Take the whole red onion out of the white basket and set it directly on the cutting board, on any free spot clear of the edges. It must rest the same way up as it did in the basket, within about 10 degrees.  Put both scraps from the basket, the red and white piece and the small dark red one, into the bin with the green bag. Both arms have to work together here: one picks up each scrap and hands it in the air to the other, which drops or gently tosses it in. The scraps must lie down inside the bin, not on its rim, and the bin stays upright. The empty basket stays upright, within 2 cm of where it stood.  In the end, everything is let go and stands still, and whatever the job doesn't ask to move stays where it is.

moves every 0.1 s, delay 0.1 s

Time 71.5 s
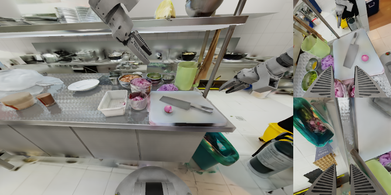C532 R626569376488581557407470522037e634540267 L504515359562574526484544412059e410463263 E500533

hold
hold
hold
hold
hold
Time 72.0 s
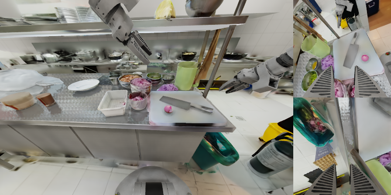C532 R626569376488581557407470522037e634540267 L504515359562574526484544412059e410463263 E500533

hold
hold
hold
hold
hold
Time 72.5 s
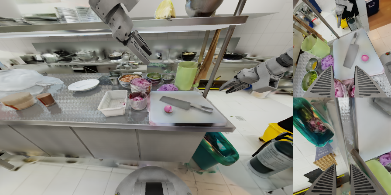C532 R626569376488581557407470522037e634540267 L504515359562574526484544412059e410463263 E500533

hold
hold
hold
hold
hold
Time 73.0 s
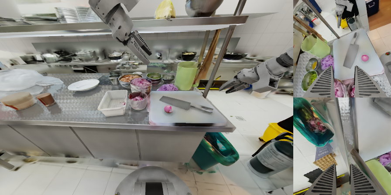C532 R626569376488581557407470522037e634540267 L504515359562574526484544412059e410463263 E500533

done
